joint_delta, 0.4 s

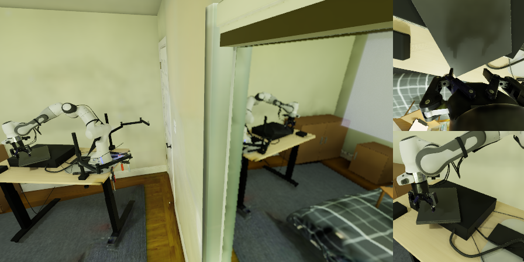R joints 157 45 53 -91 -36 110 -69, 629 205 146, -10 0 -100, -95 -30 9, 84. Camera -1005 1660 999, 3 -93 -37, -100 -3 0

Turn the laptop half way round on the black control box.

R535547527558459438558501
